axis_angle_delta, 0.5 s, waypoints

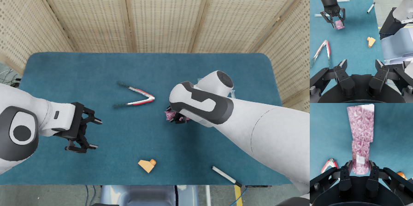R 511 -70 74, -9 42 -90, -95 -30 -4, 44. L 363 199 248, -2 -50 -86, -100 0 2, 74. Camera 248 2 856, 37 1 -93, 6 -100 2

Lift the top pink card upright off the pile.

right position: -1.3 4.9 5.0; rotation: 0.97 0.20 -0.16 24.6; gripper: 4.4
left position: 5.2 -2.7 -4.0; rotation: -1.00 -0.05 0.06 24.0; gripper: 7.4
